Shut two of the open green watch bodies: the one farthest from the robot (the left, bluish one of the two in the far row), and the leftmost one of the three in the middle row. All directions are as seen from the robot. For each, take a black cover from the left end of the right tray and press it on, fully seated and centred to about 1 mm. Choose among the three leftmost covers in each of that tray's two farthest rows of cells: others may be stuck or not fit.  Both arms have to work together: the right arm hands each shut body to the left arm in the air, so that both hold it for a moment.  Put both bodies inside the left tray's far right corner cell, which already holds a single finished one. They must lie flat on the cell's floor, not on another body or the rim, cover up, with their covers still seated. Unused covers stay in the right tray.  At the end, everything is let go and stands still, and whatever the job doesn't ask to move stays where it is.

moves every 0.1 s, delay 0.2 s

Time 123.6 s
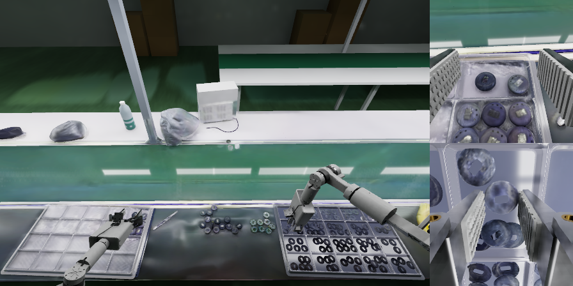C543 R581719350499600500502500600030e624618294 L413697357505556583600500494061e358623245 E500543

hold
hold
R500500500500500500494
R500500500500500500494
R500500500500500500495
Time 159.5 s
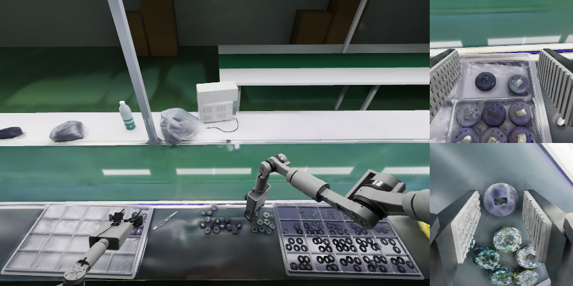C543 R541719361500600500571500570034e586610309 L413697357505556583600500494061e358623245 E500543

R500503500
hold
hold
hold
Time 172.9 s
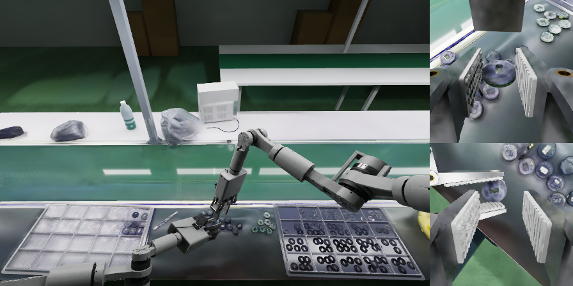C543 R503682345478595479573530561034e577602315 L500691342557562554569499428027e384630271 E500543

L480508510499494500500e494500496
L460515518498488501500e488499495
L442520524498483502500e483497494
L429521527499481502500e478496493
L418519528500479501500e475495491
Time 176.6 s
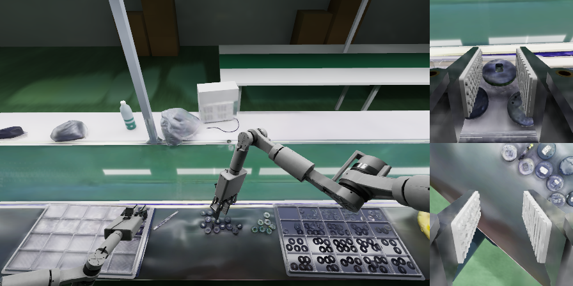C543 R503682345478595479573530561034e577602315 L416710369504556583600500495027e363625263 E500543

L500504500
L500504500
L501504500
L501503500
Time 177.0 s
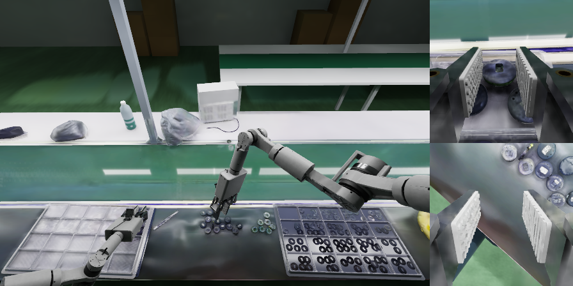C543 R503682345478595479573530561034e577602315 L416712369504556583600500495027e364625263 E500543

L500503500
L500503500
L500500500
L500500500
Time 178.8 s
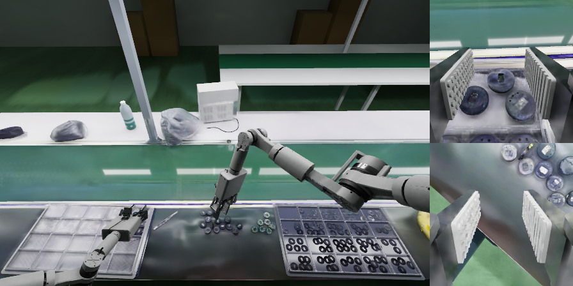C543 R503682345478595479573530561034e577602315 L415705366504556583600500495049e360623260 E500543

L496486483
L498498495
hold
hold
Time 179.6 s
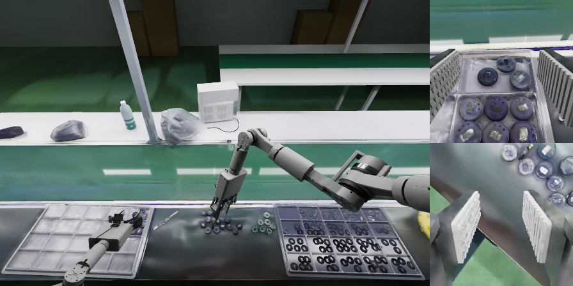C543 R503682345478595479573530561034e577602315 L413698356504556583600500495061e354620252 E500543

hold
hold
hold
hold
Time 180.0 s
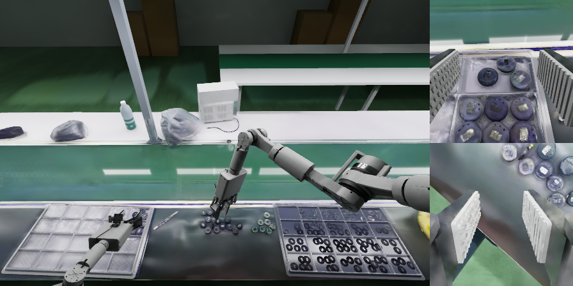C543 R503682345478595479573530561034e577602315 L413698356504556583600500495061e354620252 E500543

hold
hold
hold
hold
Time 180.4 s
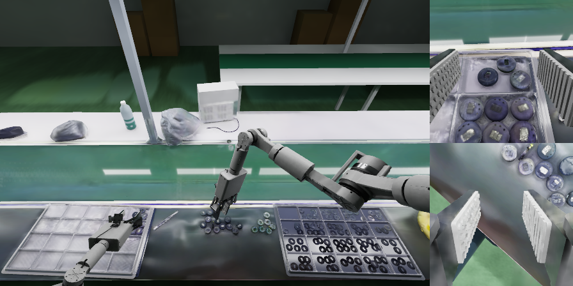C543 R503682345478595479573530561034e577602315 L413698356504556583600500495061e354620252 E500543

done
